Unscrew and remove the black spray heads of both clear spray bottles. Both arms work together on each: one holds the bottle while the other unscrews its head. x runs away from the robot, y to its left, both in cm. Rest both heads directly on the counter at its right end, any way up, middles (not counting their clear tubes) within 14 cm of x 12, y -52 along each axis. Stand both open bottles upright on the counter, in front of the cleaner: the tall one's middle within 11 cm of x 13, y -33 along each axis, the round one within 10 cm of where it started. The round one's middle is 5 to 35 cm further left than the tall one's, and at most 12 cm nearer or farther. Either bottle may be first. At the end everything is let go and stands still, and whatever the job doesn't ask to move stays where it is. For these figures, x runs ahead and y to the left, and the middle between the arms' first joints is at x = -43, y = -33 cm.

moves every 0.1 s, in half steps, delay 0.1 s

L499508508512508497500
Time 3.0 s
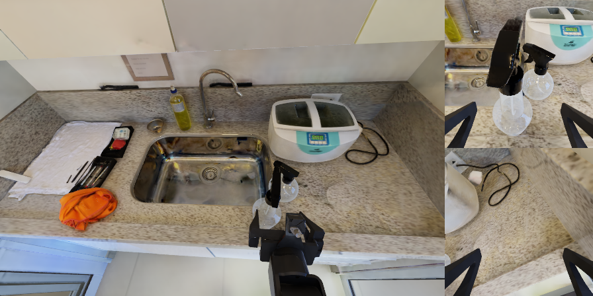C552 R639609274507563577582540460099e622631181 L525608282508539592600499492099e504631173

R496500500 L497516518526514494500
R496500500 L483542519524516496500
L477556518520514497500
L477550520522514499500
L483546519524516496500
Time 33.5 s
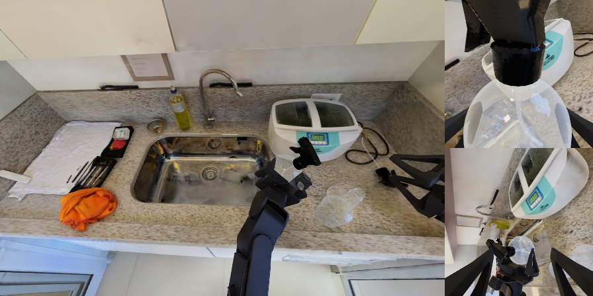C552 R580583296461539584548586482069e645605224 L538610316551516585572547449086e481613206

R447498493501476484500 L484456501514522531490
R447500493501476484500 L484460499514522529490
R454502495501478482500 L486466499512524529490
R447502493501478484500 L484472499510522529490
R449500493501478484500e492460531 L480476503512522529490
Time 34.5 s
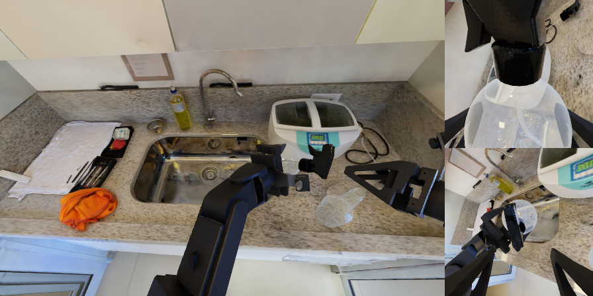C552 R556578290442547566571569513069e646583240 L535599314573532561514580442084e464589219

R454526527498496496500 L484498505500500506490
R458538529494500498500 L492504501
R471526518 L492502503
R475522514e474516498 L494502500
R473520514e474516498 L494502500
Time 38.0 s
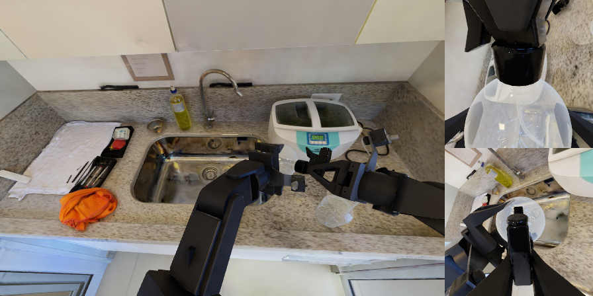C552 R542588299441550564573567515019e636583243 L533599315572536559507581442084e462585220

R500496498
R500496498
R500496498
R500496498
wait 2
R500498498528476472490
R500498500556452442490 L500502502
R502498498567442423490
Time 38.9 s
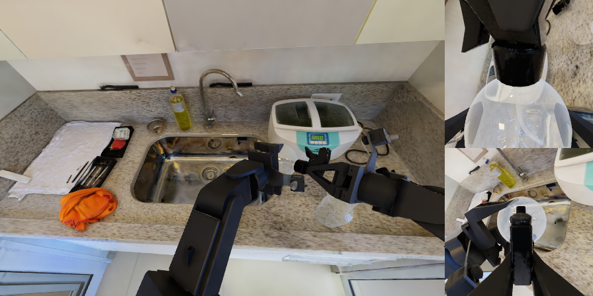C552 R542588299440548564578554531018e638578244 L533599315572535559508581442084e461585220

R502500500567444423490 L498504502
R500500500567444427490e507384522 L498506502
R498500500567444427490e495396514 L496506504
R498502500564446430490 L492510507
R496502500565444428490 L491512511
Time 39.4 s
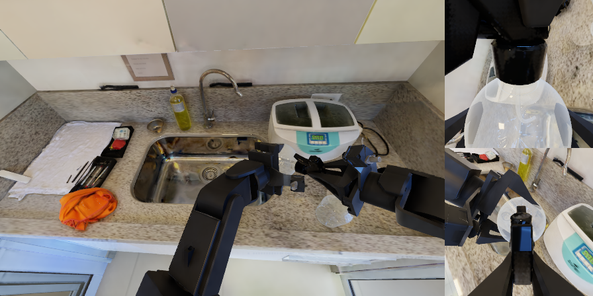C552 R543587299441549564556468576018e643548251 L532599315572535559508581442084e461585220

R496502502545462451490 L491510513
R492502503520482475490 L493506512
R492504505509492489490 L497504510
R495500510506498496490e494500500 L502494506
R501492518 L506490504
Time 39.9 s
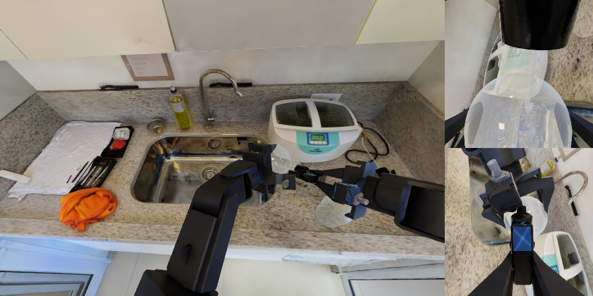C552 R542588296440550562521435573018e639533251 L529601317571536560509581442084e461584220

R501492518 L508492501
R503496516 L508492501
R503496516 L508492501
R503496516 L508492501
R501496514 L508496499
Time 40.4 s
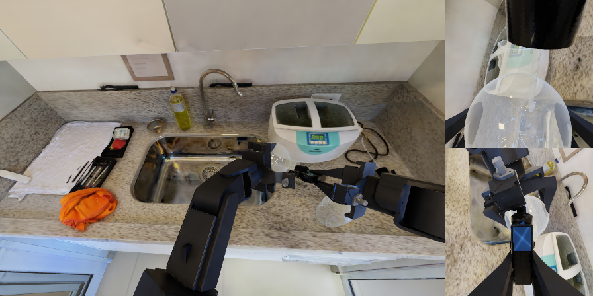C552 R542588297440550562520434573018e639533251 L529601318571536561509581442084e461584220

R501496508 L508498499
L506498500
L504498500
R498502498 L504498500
R498502496 L504498500
R498502496 L502498500
R496502496
R498502496
R498502496
R498502496
R498502496
R498502498477518524490 L489516519508494493490
R498500498457536547490 L474534538515488485490
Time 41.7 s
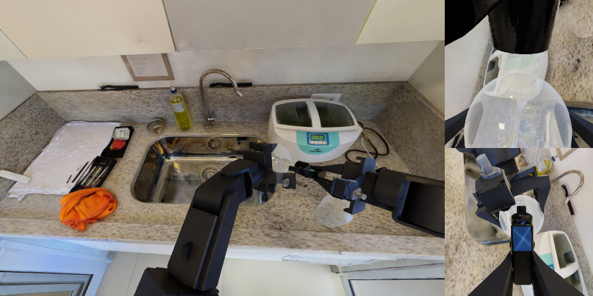C552 R542587299442550564526437573018e640535251 L530601318572534561508582444084e462585220

R497506492459532545490 L470554536509486483490
R506502496457534547490 L458580529505484486490
R510484507453542553490 L444588530507480484490
R509482507461536547490 L442584526503480486490
R508492501459536547490e507592482 L437582524497484490490
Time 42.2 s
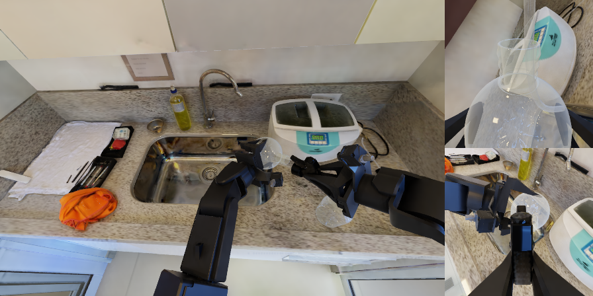C552 R541589298441551563567488573018e642554250 L526606327570511571527588460084e467591220

R506486502453542553490e497602478 L430570527499488492490
R498488496459534549490 L426562529500486496490
R494486496455538553490 L438534528496488500490
R502480502442552566490 L458504525496492500490
R523474488463540554490 L479492515492494495490
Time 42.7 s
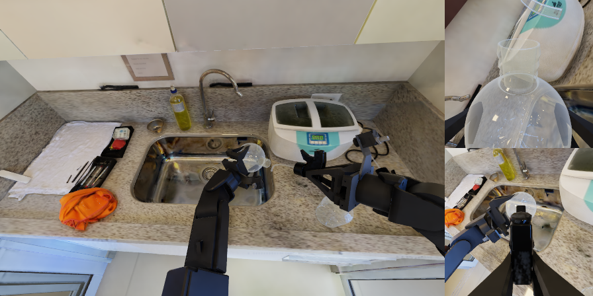C552 R542590299442552563581546536018e640576245 L516616333566505575534587464084e472594222

R546468475488524533490 L494500502485494489490
R567458480501520518490 L502510494485494489490
R581462487501522518490 L509508489487494487490
R585472484499524518490 L515510485485496485490
R575480485499520516490e522546463 L513516481487498489490
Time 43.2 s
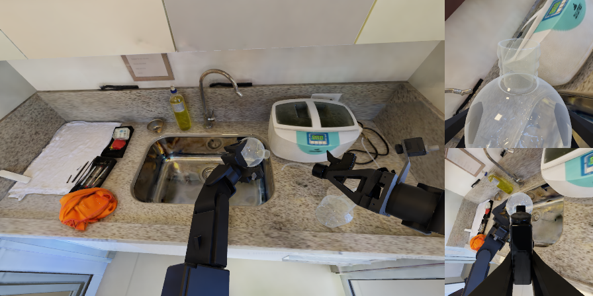C552 R551584293444545569570571511018e638592236 L516613335563505577544579458084e472594223

R575478489499522518490e518546461 L513514483487496487490
R581480487497526522490 L515512483485494485490
R563482488499518516490 L513514483487496489490
R568484492501520516490 L517514481487498487490
R582486499501526518490 L515512481483494485490
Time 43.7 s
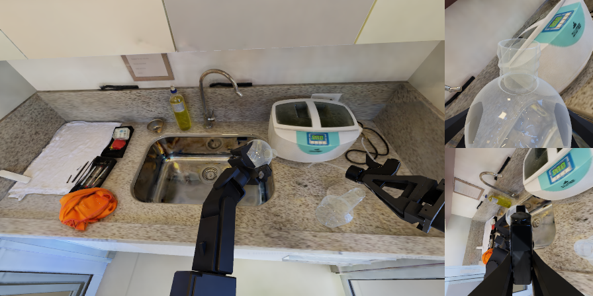C552 R566582289450539577559581497018e640604226 L522613333562506578555569452084e474598221

R570492497499522516490 L513512481487496489490
R566496500503520514490e501536458 L517512479489498489490
R578492503507524516490 L515514481485496487490
R570502497503522516490 L515514481487496489490
R562502498503520516490 L519514479487498487490
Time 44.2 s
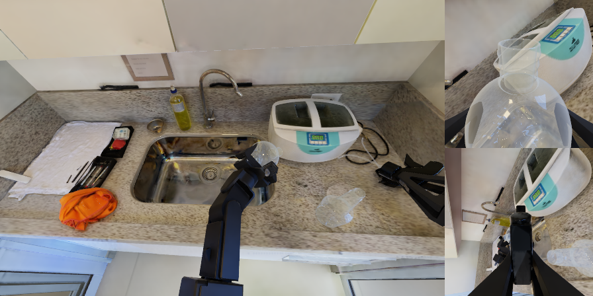C552 R583583290462533586545588486018e640613216 L527613330560507580564556448084e476602218

R568496504507522518490 L521514479485496485490
R566502504505522516490 L515516481487496489490
R567514506503526518490 L523514476485498485490
R567510512505530522490 L524514474481496483490
R557536518500532524490 L532518470481494481490
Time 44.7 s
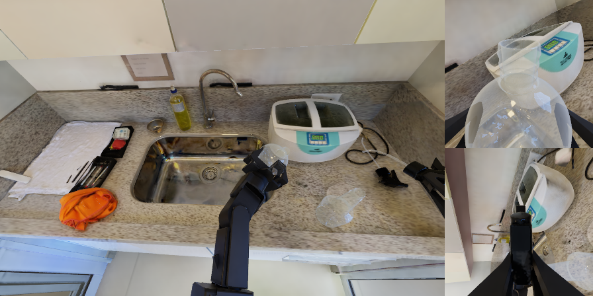C552 R597585291475524594528594483018e636622204 L533613327558508581572541444084e481607215

R542554527497534520490 L540522465481496479490
R524574533491526515490 L538528465485496483490
R512584533489516511490 L530528468487496487490
R516582535490514507490 L526530468487496489490
R512560523492508505490 L514524475491498493490
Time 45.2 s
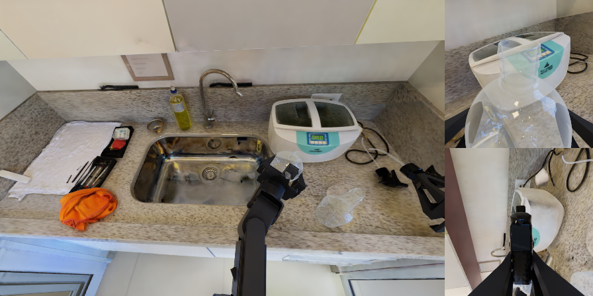C552 R605597297493522597510597479018e623628193 L543616322557509582579522443084e488615211

R505562522492508503490e510502493 L514528475489498491490
R512562527496510504490e514502495 L513534477487496491490
R512582531492510501490 L522540473485496489490
R515570519490508499490 L518538475487498491490
R513568519490508503490 L509536479490498493490
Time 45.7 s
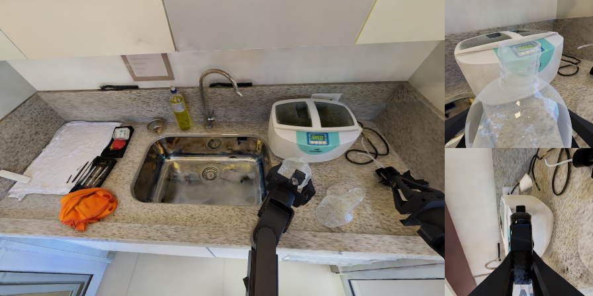C552 R605611302500525597504597475018e621629190 L549620318556511582582510443084e494619207

R510562523496510504490e514500503 L501540486489496491490
R506582528492512507490e516498507 L503548486487496489490
R509566519492506499490 L505548484488498493490
R511560515494500496490 L495560488490498499490
R515548517 L487564491492498501490
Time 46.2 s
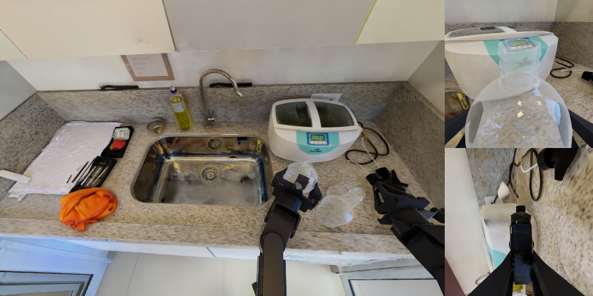C552 R606625306506528596496596472018e620629189 L553623316556509582583501444084e498621205

R517558515496500494490e545496511 L489570491490498503490
R519554513496500494490e549496513 L493564490492500505490
R519540511497498490490 L495558488492500503490
R515526513498500494490 L495554488492500503490
R509512511 L495542488492500503490
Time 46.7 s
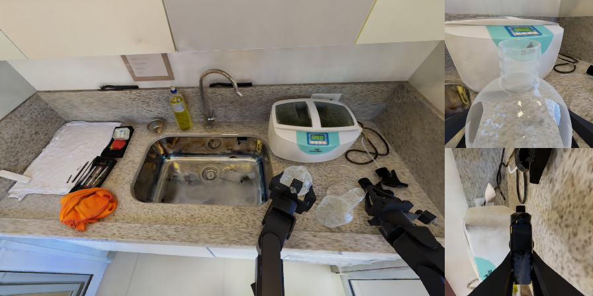C552 R607636308506529595496596471018e625629189 L551630317555509583584500445084e498622205

R511508511e537492518 L495544488492500505490
R511506511e541492517 L495544488494500502490
R517508513501496490490 L495548488492500503490
R519512513501500492490 L493548488492500503490
R515512511 L493544488494500504490
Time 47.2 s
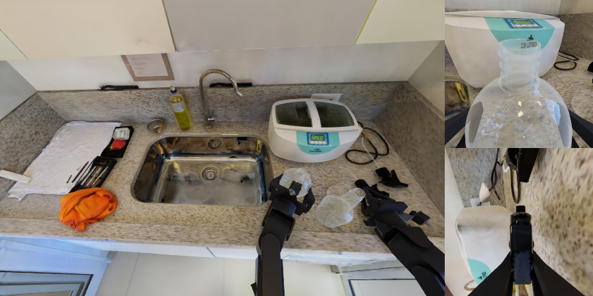C552 R606639309506530595495595471018e628629190 L552633317555509583584500445084e498622205

R513508511 L493542490492500505490
R513500511e529492516 L493536490492500503490
R515494511e529492514 L493530490494500502490
R517492511502498494490 L495528488494500502490
R521492511502500494490 L495528488494500502490
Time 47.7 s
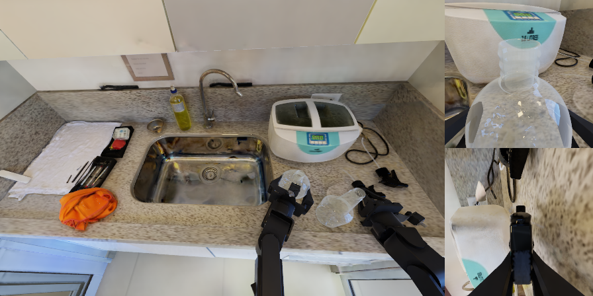C552 R605641309506530595495595470018e629628191 L551635317554510583584500445084e498622205

R519494509 L495526488494500502490
R516494507 L495524490
R508500503 L495518492
L496510496
L496502498
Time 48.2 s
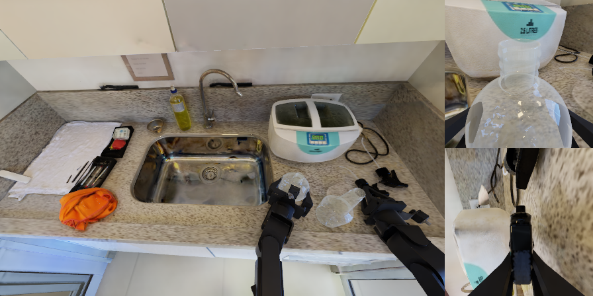C552 R608641310507529595497596471018e631628192 L551638315554512583584500445084e498622204

L496502500
hold
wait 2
R498498500500500500519 L498502500500500500516
R500498500500500500519 L500500500500500500516
R500498500500500500517 L500500500500500500515
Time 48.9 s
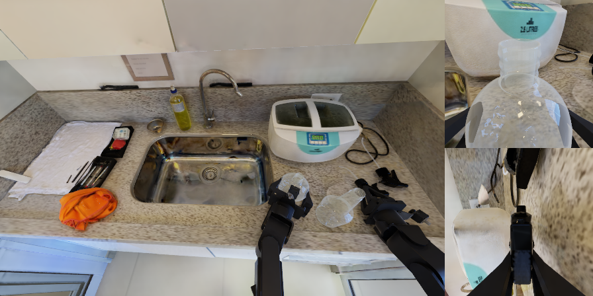C552 R608641310507529595498596471026e631628192 L551638315554512583584499445090e498622204

hold
hold
hold
hold
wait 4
R499494482500500500513 L500484500
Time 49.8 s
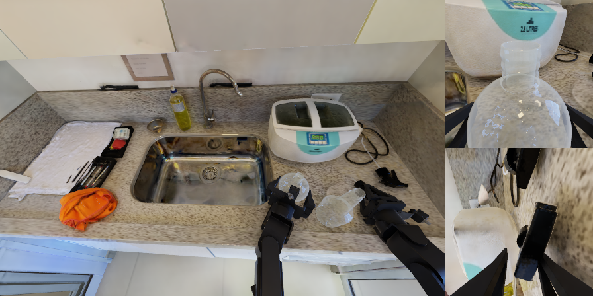C552 R608641310507529595498596471035e631628191 L551638315554512583584499445098e498622204

R498488466500500500513 L500470500
R495478454502500502507 L493444492
R495478450 L489424485
R496450462 L470428466506500498500
R498426474e511500491 L455442451506500500500
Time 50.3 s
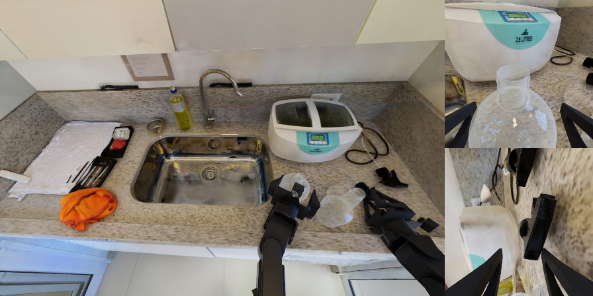C552 R607638302507531595498595469047e632629186 L552632313555514582583498444098e497623201

R499414484506500502500e512498503 L450458445
R499436492506498500500 L468470464
R497446492506498502500 L476470473
R497456486 L478476473
R497456484 L470480470
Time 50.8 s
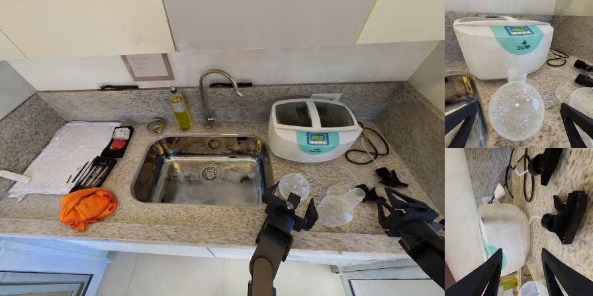C552 R607625298506531595498595469047e633629185 L545626303555513582583499444098e492624192

R497462486 L474490472
R497470488 L479486479
R497476490 L483482485
R497478492e510498503 L483484487
R497480492e510498505 L483486487
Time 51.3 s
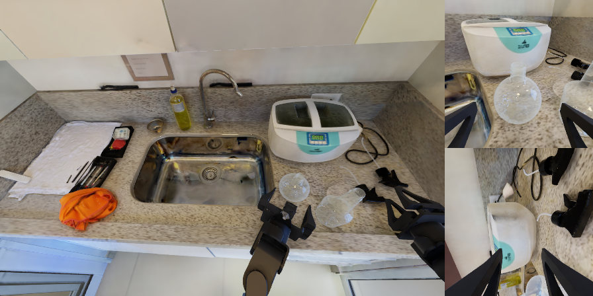C552 R607619296506530595498595470047e633629186 L541625298555513582583499444098e488624186

R500478494 L485486487
R500476494 L485488487
R498482496 L487488491
R498488498 L490488495
R498492500 L492488499
